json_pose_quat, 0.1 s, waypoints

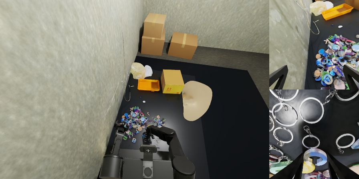R 453 -85 16, 16 6 -99, -35 94 0, 43. L 434 222 281, 92 0 -40, -13 -95 -29, 99. Camera -53 69 1472, 62 3 -79, 5 -100 0
{"right": {"position": [0.453, -0.085, 0.016], "rotation": [0.082, -0.178, 0.981, 0.014], "gripper": 0.043}, "left": {"position": [0.434, 0.222, 0.281], "rotation": [0.086, -0.826, 0.133, -0.541], "gripper": 0.099}}

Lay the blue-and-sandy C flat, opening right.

{"right": {"position": [0.462, -0.085, 0.027], "rotation": [0.080, -0.182, 0.980, 0.015], "gripper": 0.036}}
